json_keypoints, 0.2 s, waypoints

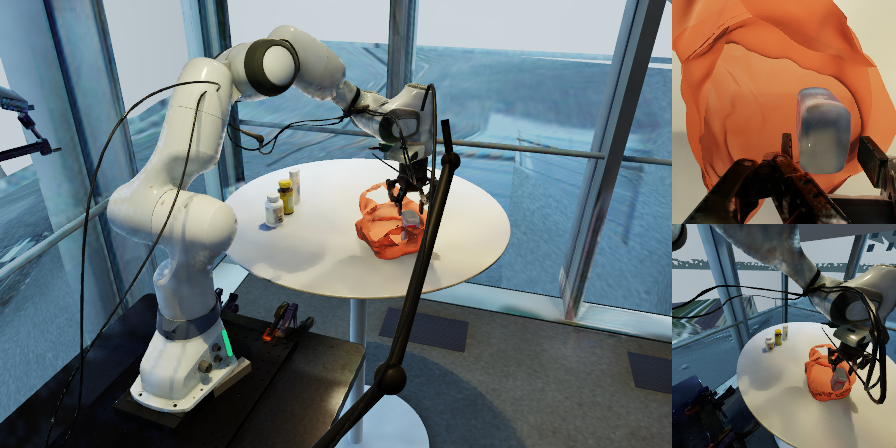R 596 -314 107, -1 0 -100, 46 -89 0, 56. Camera -706 -585 782, 82 31 -48, 35 -94 -1
{"arm": {"points": [596.5, -313.6, 227.5, 578.3, -280.3, 107.4, 613.4, -347.8, 107.5]}}

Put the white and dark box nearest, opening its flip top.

{"arm": {"points": [597.7, -314.7, 219.9, 579.6, -281.9, 99.7, 614.8, -349.3, 100.0]}}
